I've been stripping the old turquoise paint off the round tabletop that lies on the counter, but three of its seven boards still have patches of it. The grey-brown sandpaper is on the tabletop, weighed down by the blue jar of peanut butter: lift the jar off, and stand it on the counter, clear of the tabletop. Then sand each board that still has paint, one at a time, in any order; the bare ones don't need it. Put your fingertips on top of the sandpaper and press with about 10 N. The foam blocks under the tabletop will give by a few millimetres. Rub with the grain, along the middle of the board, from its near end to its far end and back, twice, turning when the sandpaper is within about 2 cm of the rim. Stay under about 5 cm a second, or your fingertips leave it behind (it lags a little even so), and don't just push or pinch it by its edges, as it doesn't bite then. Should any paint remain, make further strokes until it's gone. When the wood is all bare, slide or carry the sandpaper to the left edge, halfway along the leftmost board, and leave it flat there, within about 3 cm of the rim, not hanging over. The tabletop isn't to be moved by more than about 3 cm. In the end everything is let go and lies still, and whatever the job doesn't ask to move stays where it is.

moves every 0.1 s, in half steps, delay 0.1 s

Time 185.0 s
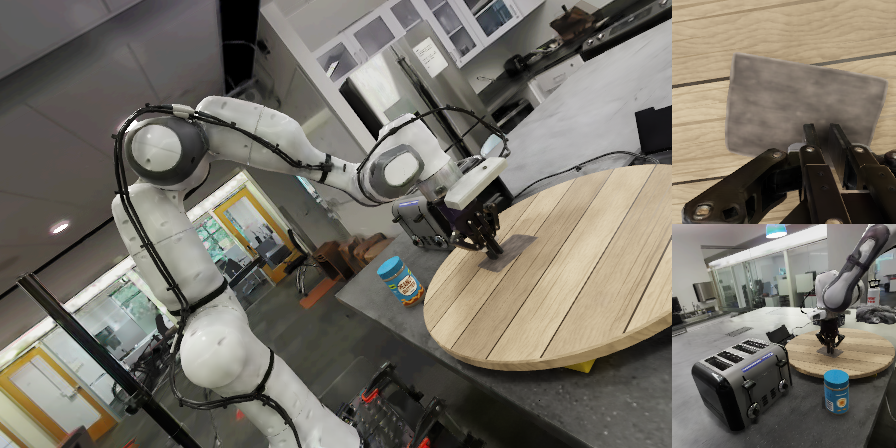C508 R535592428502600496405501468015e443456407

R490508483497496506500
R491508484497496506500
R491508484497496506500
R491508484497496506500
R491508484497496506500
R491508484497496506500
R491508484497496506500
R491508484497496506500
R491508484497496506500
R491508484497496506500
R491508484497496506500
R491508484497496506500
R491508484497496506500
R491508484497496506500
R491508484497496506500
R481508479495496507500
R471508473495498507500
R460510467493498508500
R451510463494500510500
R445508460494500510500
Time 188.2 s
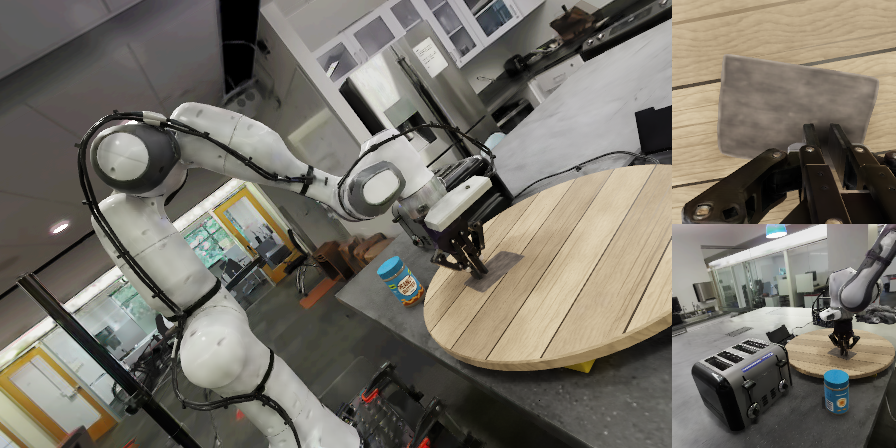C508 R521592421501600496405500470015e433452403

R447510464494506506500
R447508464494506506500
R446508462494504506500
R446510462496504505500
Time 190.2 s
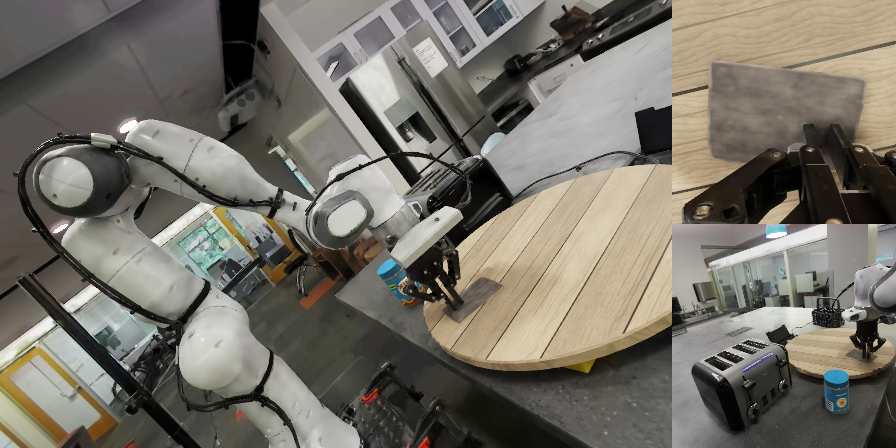C508 R501593411501600496403500476015e416448396

R444508463495500507500
R446508462495500507500
R447508464495500507500
R447508464497500506500
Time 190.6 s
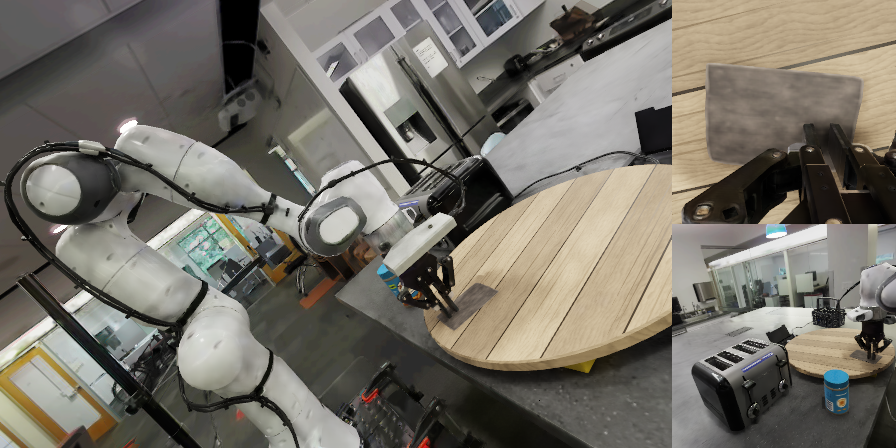C508 R497593409501600496403500475015e413448395

R450508464497500506500
R453508467497500506500
R466508473497500506500
R477508481495500507500
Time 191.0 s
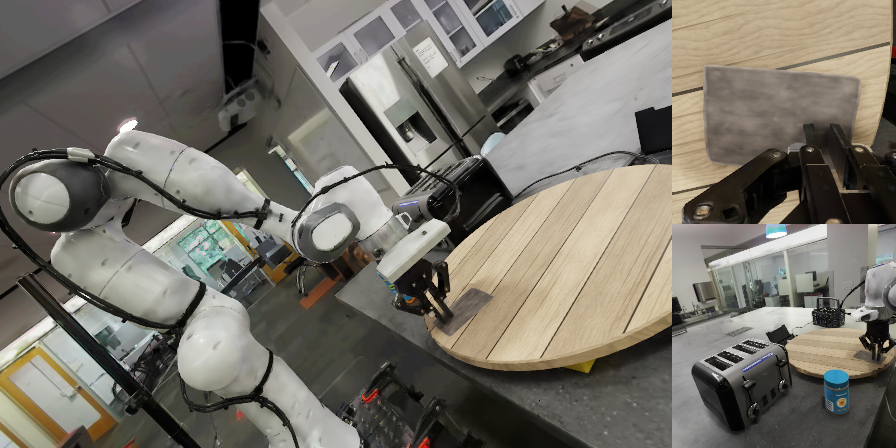C508 R494593407501600496403500476015e410447394

R487508485495500507500
R489510485495498507500
R489510485495498507500
R489510485495498507500
R489510485495498507500
R489510485495500507500
R489510485495500507500
R489510485495500507500
R489510485495500507500
R489510485495500507500
R489510485495498507500
R489510485495498507500
R489510485495500507500
R489510485495500507500
R489510485495500507500
R502508508501498509500
R512506530507496512500
R520504544512496514500
R526502554516494516500
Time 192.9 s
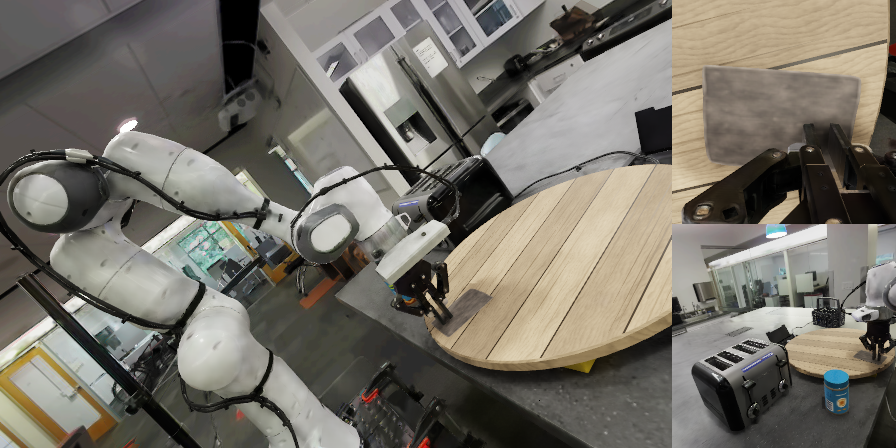C508 R494593408501600498403500476015e410447394

R531502554510492513500
R533502550506490510500
R534504547502490508500
R534504547501490506500
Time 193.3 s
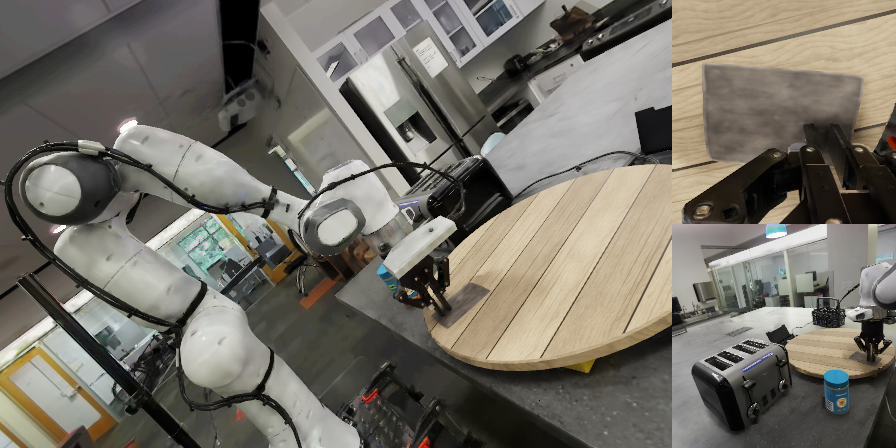C508 R496592414497600503403498475015e413448395

R533502546501490506500
R533502546500490504500
R534502547500490504500
R534502547500492504500
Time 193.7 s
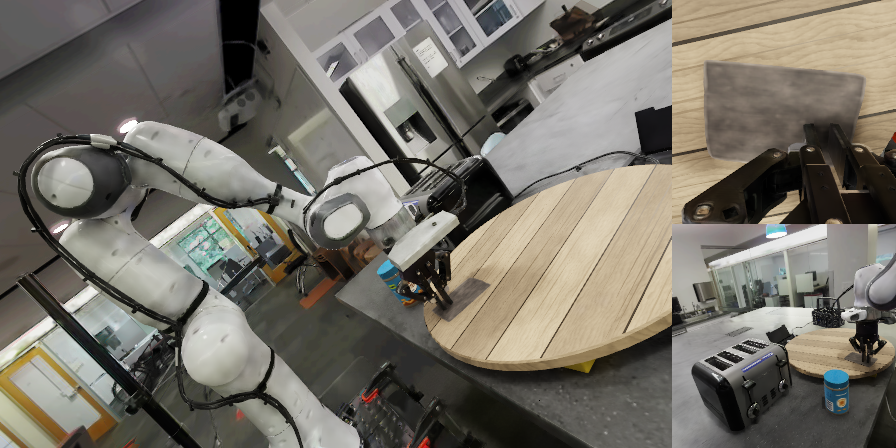C508 R498593418497600503404498473015e416448396

R532502548500492504500
R532502548500492504500
R532502548500492504500
R533502550500492504500
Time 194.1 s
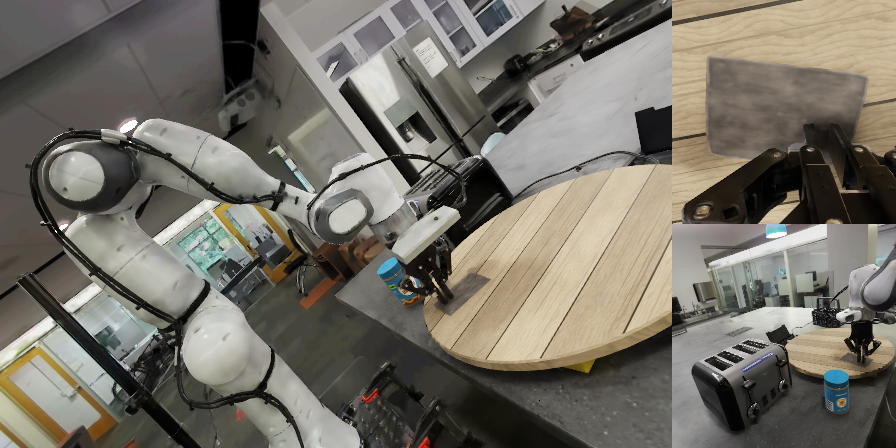C508 R500592423497600503405498470015e419448398

R535502549500492504500
R535504549500492504500
R533504550500492504500
R533504550500492504500
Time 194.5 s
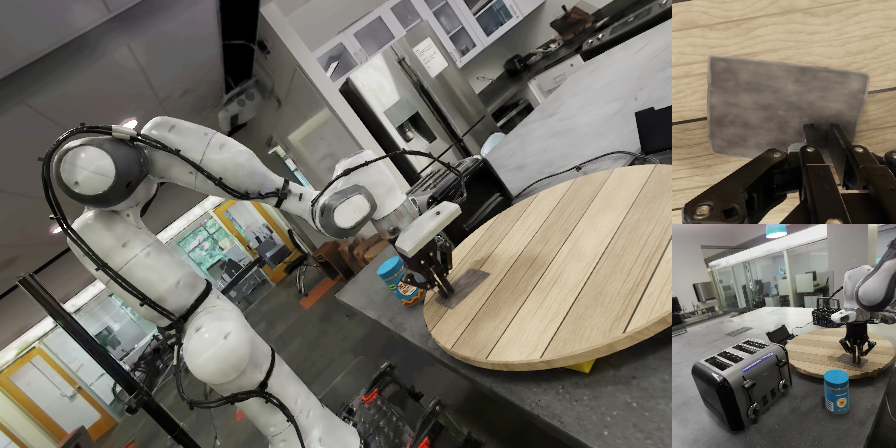C508 R503592427497600503405498468015e422449400

R533502550500494504500
R533502550501494506500
R533502550500494504500
R534504552500492504500
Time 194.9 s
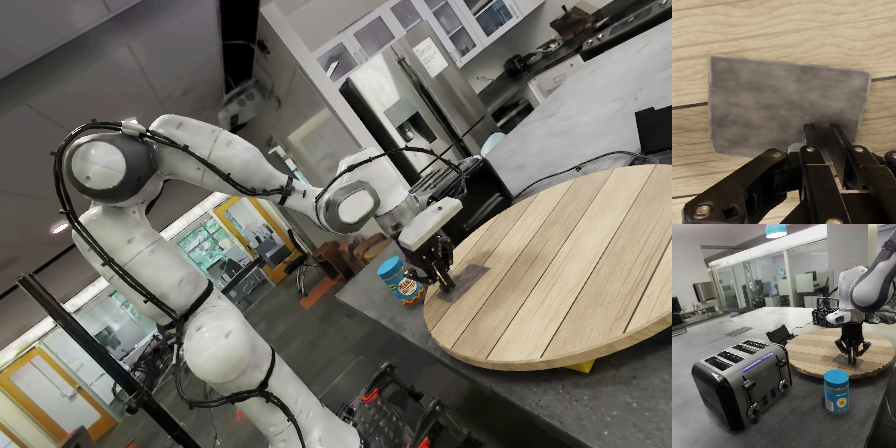C508 R505592430496600503406498466015e424449401

R533504553500492504500
R533504553500494504500
R533504553500494504500
R533504553500494504500
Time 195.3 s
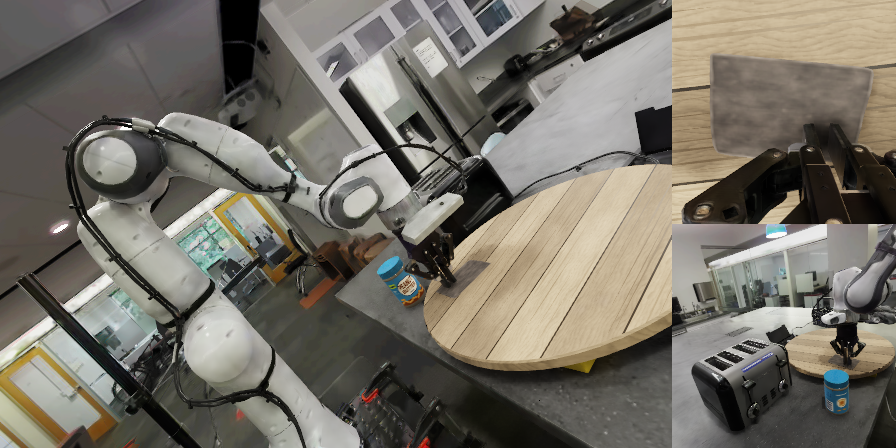C508 R507592435496600503407498464015e427450403

R534504552500494504500
R533504553500496504500
R534504555
R534504555
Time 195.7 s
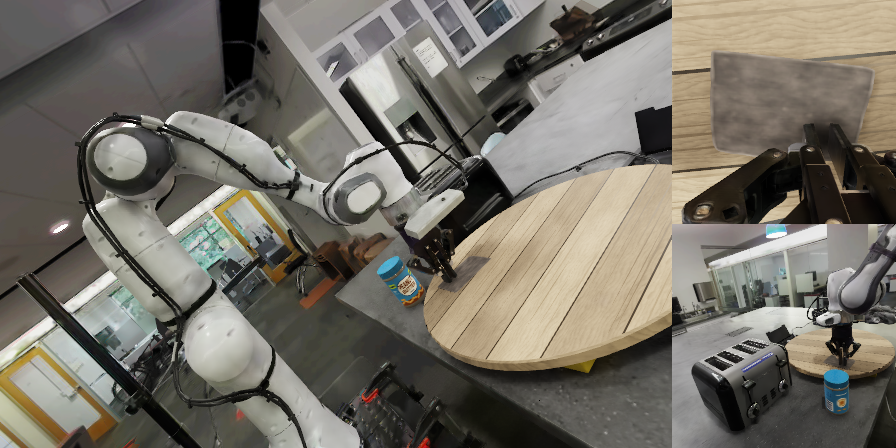C508 R510592439496600503408497462015e429450405

R534504555
R534504555
R534504555
R534504555
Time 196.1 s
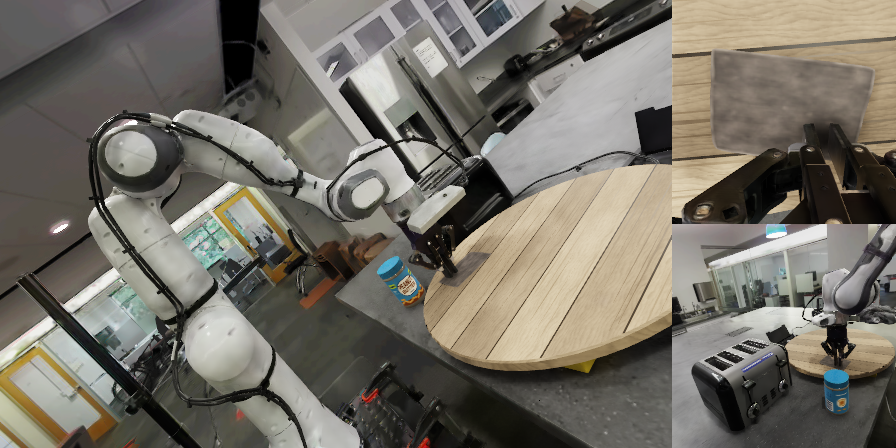C508 R512592443496600503408497461015e431451407

R534504555
R533504557
R533504557
R533504557
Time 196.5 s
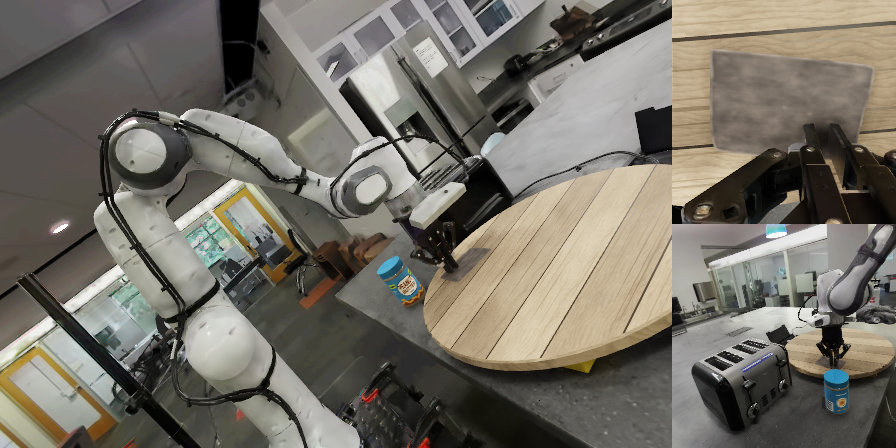C508 R514592446496600503408497461015e433452409

R532504556
R532504556
R532504556
R535504556
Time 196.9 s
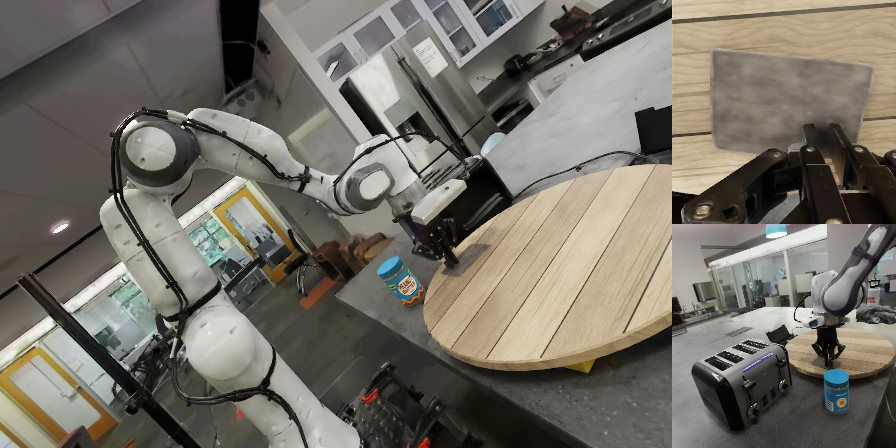C508 R516592450496600503408497461015e435453410

R534504555
R532504551
R528504549
R527504547
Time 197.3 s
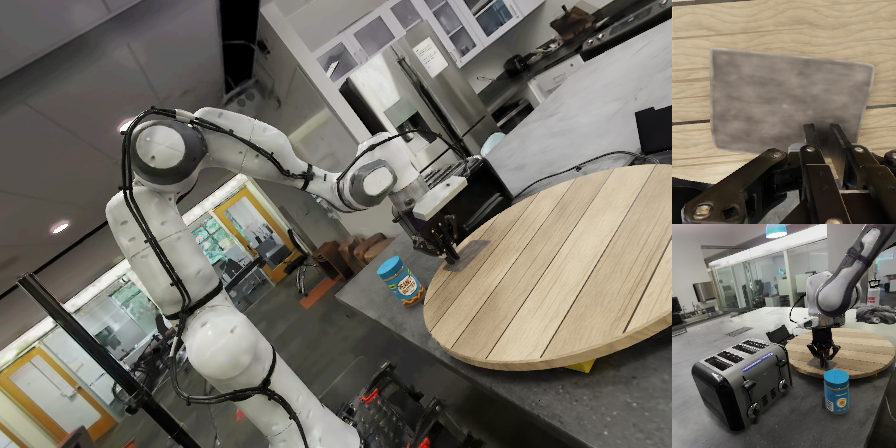C508 R519592455496600503408497461015e438454412

R527504547
R527504547
R524504542
R521504536
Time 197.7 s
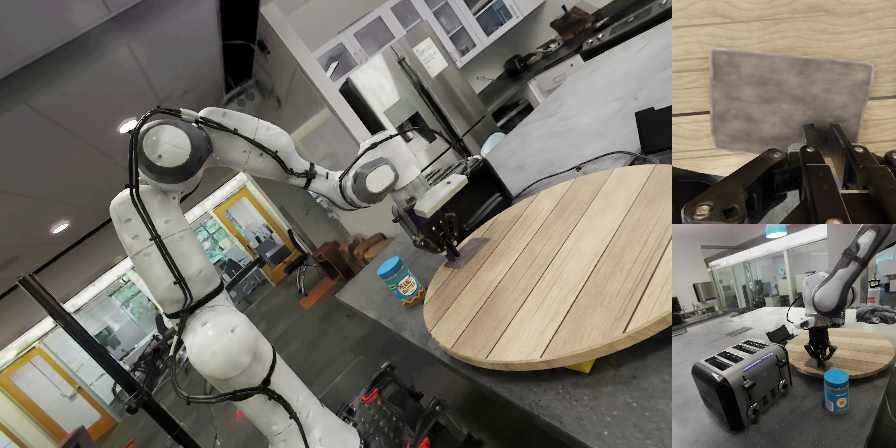C508 R520592457496600503408497461015e439455413

R518504531
R517504529
R517504529
R517504529
R516504528
R516504528
R516504528
R516504528
R516504528
R516504528
R516504528
R516504528
R510482517
R504460507
R504430507
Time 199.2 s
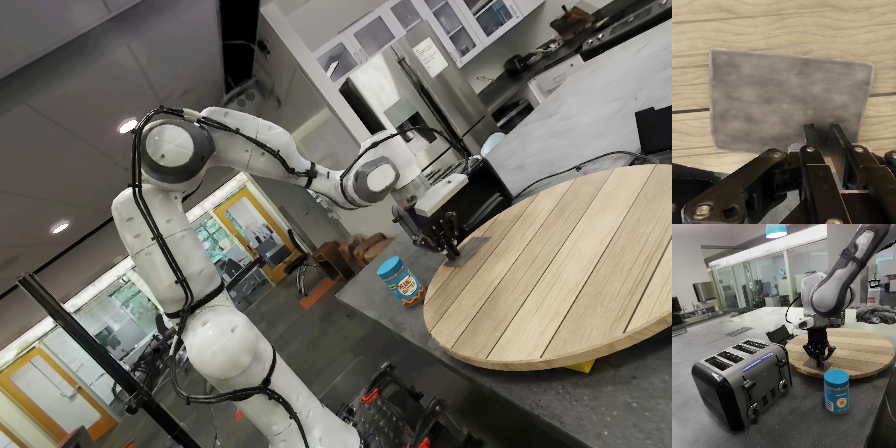C508 R520592458495600503408497461015e438455413

R504404507
R506376503501500502540
R509358499500502500540
R511348482499502498540
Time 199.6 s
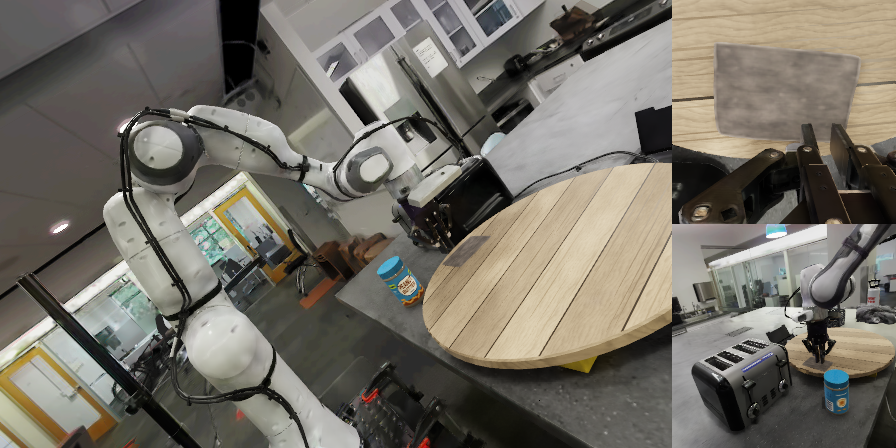C508 R520584458494600503408496461022e435453411

R510346465498502497540
R510352441496502493540
R509358423495502491540
R508362413495500491535
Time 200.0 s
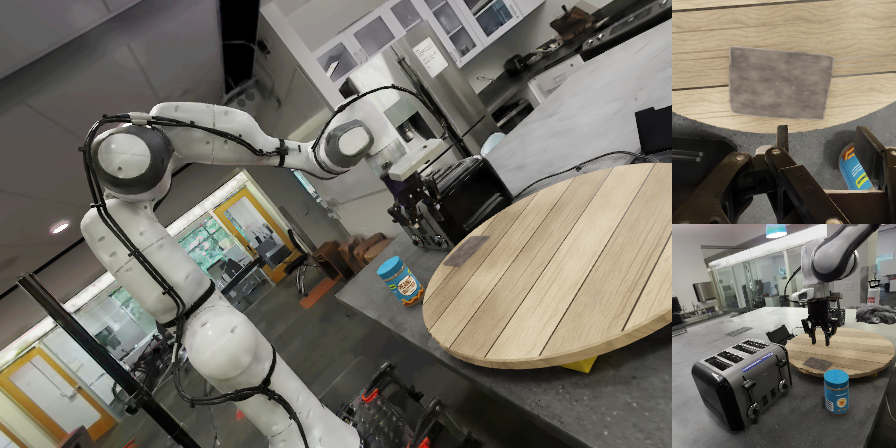C508 R520566454496600503408497461057e425450405

R505366407495500491527
R501400430496498493518
R500430456497496495509
R499460478
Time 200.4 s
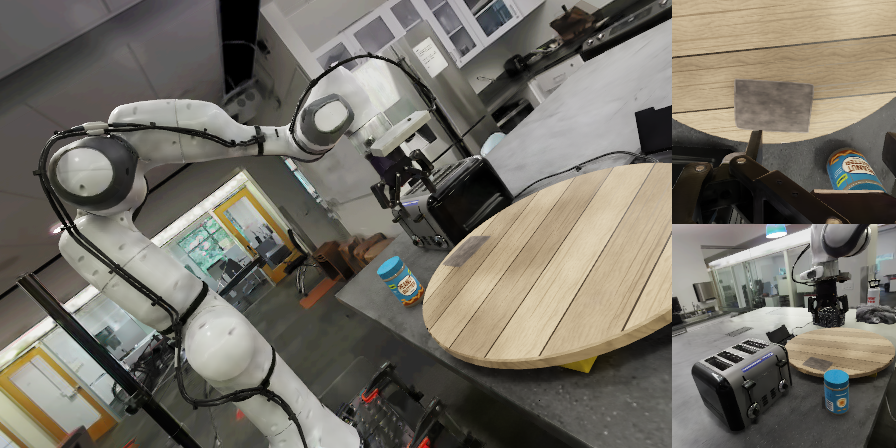C508 R521551443500600502407501463088e416448399

R499476487497494499500
R500480488496494500500
R501478490
R502476492
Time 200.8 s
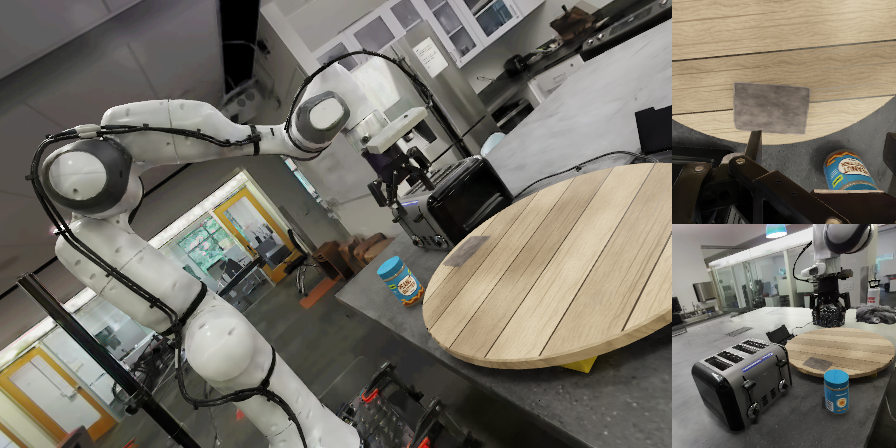C508 R521550442500600501408500462088e414448398

R504478495
R505482497
R504490500
R504498500
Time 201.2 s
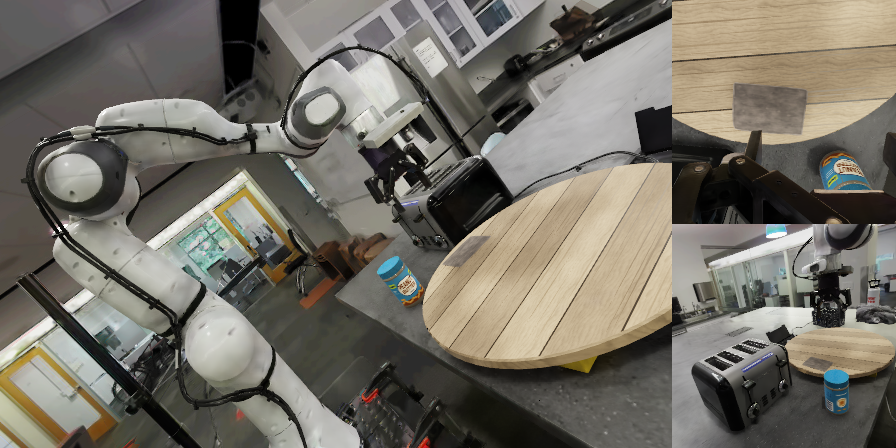C508 R521547441501600500408501461088e414448397

R504502500
R502504499
R503504501
R503504501
R503504501
R503504501
R503504501
hold
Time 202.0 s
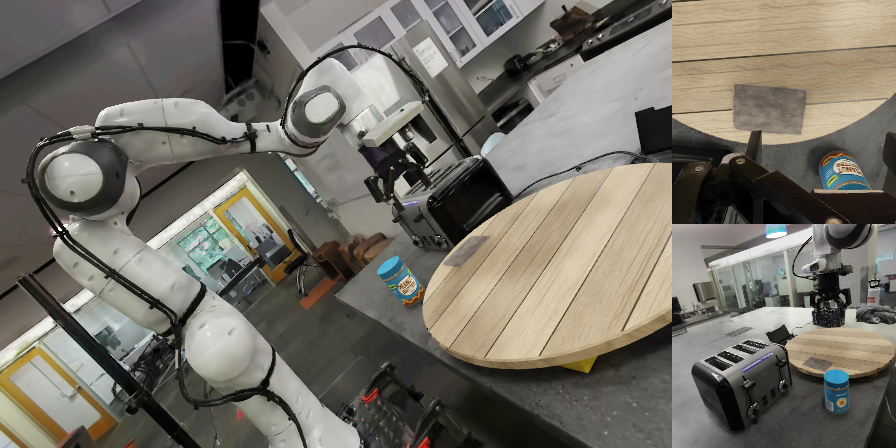C508 R521547441500600500408500461088e414448397

hold
hold
hold
hold
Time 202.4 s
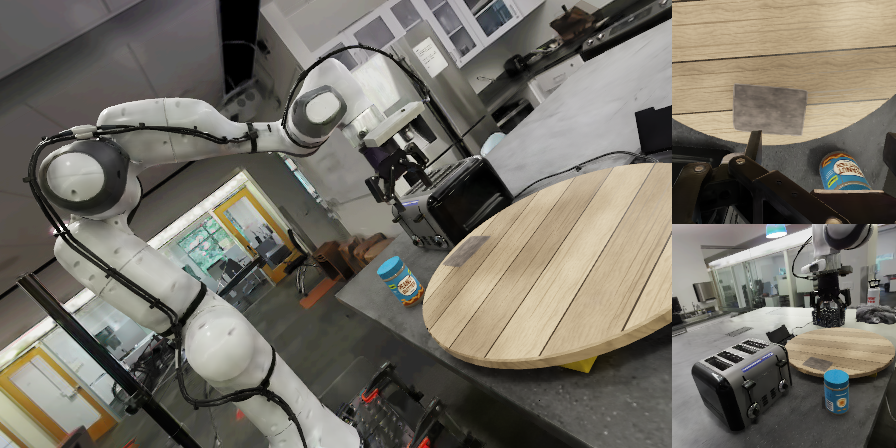C508 R521547441500600500408500461088e414448398

hold
hold
hold
hold
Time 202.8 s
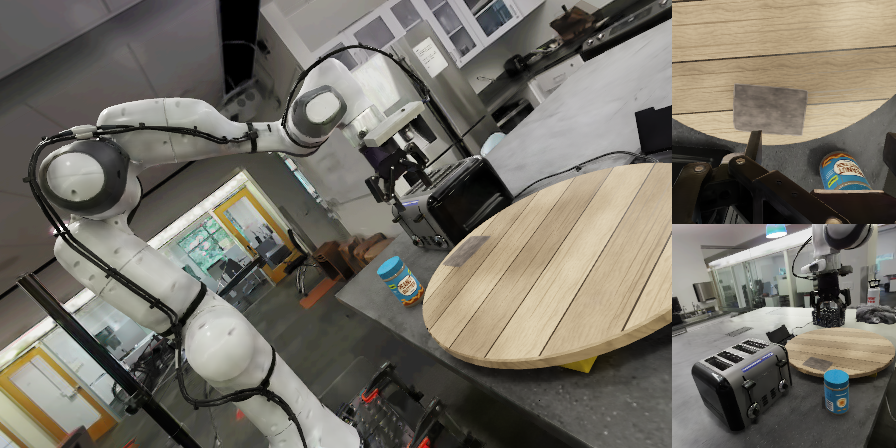C508 R521547441500600500408500461088e414448398

hold
hold
hold
hold
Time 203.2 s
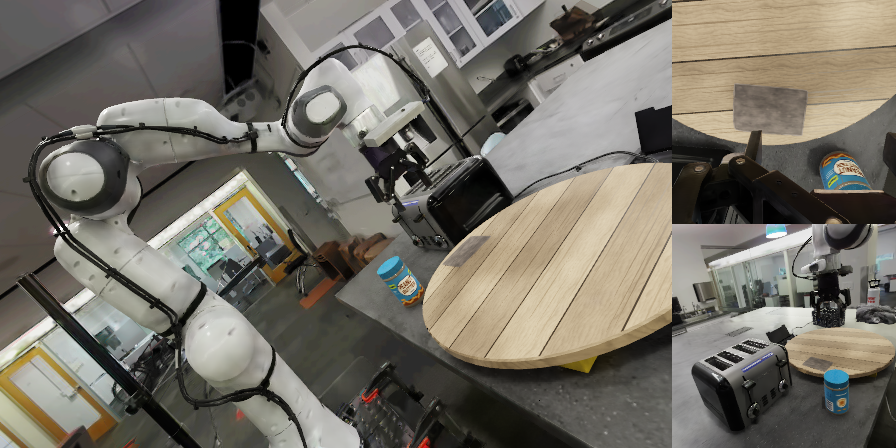C508 R521547441500600500408500461088e414448398

hold
hold
hold
hold
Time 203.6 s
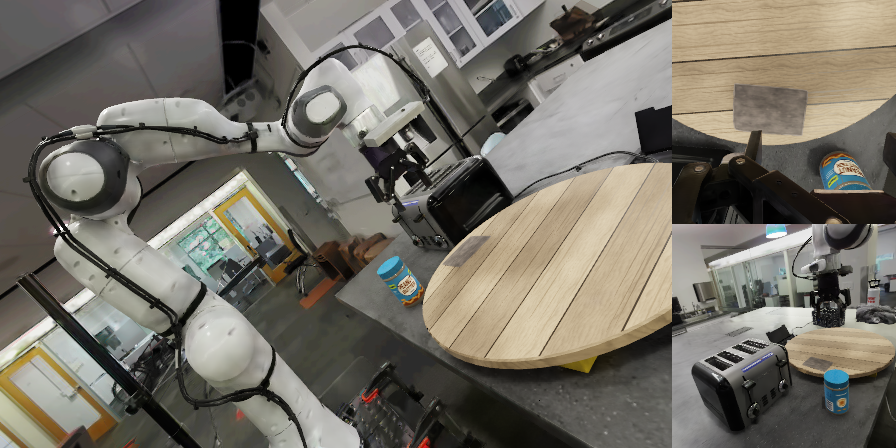C508 R521547441500600500408500461088e414448398

done
